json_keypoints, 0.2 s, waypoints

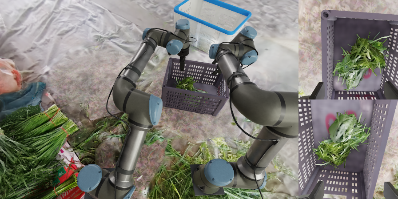R 625 -424 429, 10 25 -96, -98 21 -5, 88. L 668 -227 425, 2 -14 -99, 98 -20 5, 88. Camera -144 24 1237, 56 -1 -83, -4 -100 -1
{"right": {"points": [612.9, -454.8, 544.0, 677.9, -435.3, 431.4, 572.8, -413.1, 425.9]}, "left": {"points": [666.0, -209.8, 543.7, 721.1, -237.3, 427.5, 615.8, -216.1, 422.3]}}

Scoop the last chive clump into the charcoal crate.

{"done": true}
